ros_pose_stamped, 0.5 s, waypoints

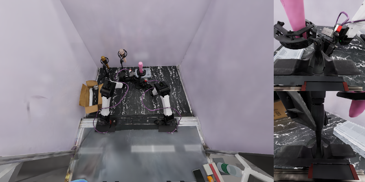R 445 -23 45, 50 87 1, 87 -50 0, 16. L 445 -24 127, 17 -99 0, -99 -17 0, 24. Camera -197 -22 977, 50 2 -87, 1 -100 -2
right_pose: {position: {x: 0.4452, y: -0.0228, z: 0.0447}, orientation: {x: -0.608, y: -0.353, z: -0.616, w: 0.356}}
right_gripper: {position: 0.0165}
left_pose: {position: {x: 0.4451, y: -0.0236, z: 0.1274}, orientation: {x: 0.541, y: -0.455, z: 0.539, w: 0.458}}
left_gripper: {position: 0.0241}

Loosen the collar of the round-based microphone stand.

right_pose: {position: {x: 0.4349, y: -0.0250, z: 0.0138}, orientation: {x: -0.652, y: -0.348, z: -0.567, w: 0.363}}
right_gripper: {position: 0.0000}
left_pose: {position: {x: 0.4556, y: -0.0060, z: 0.1266}, orientation: {x: 0.680, y: -0.203, z: 0.674, w: 0.206}}
left_gripper: {position: 0.0000}
